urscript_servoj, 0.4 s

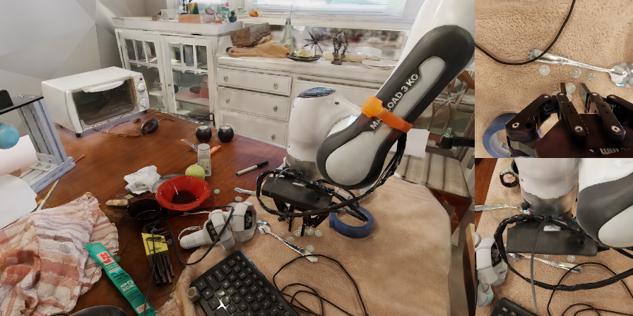R joints 8 19 -4 -137 2 155 91, 494 38 32, -2 1 -100, 100 2 -2, 28. Camera 362 541 538, 45 -73 -52, -85 -52 0
servoj([0.1372, 0.3271, -0.0637, -2.3922, 0.0417, 2.7056, 1.5841])
rq_move(175)

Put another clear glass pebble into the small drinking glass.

servoj([0.1678, 0.3186, -0.0891, -2.4166, 0.0352, 2.7406, 1.6160])
rq_move(173)
